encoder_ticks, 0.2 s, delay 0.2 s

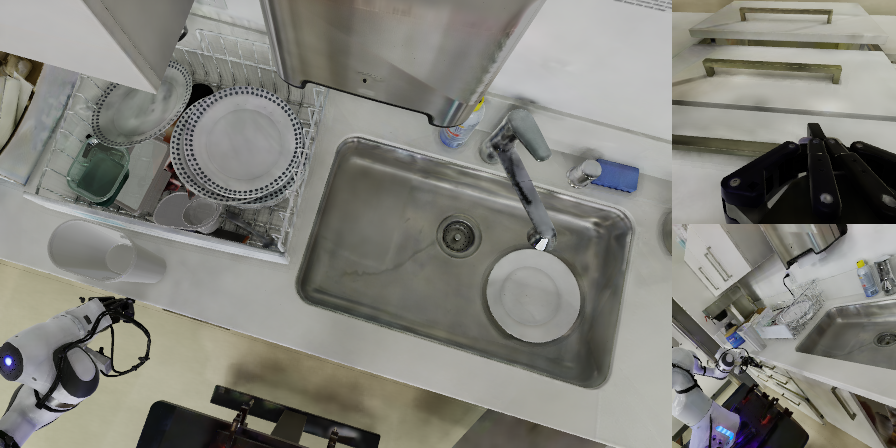R joints 99 70 -36 -108 36 167 48, 376 464 -127, 41 -12 -91, 3 99 -11, 0. Camera 465 -50 1077, 20 6 -98, 28 -96 0
3180,2850,1639,820,2454,3944,2591,0

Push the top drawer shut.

3242,2740,1643,701,2465,3952,2563,40
